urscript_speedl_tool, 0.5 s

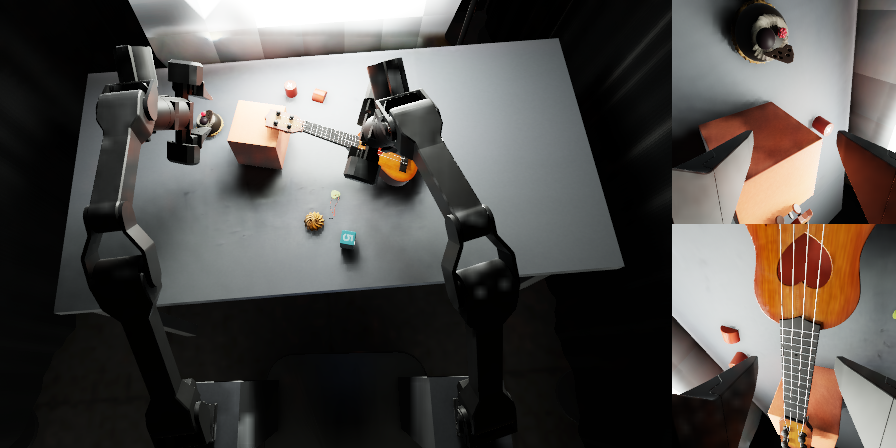R 30 745 451, -36 84 40, -27 32 -91, 50. L -274 737 502, 30 79 53, 14 -59 80, 56. Camera 866, -2 94 34, 100 2 0

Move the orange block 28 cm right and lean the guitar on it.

speedl(in_tool([-0.005, 0.002, 0.067, -0.01, -0.02, -0.02]), a=5) # right
rq_move(107) # right
speedl(in_tool([-0.008, -0.052, 0.076, 0.17, -0.06, -0.04]), a=5) # left
rq_move(88) # left
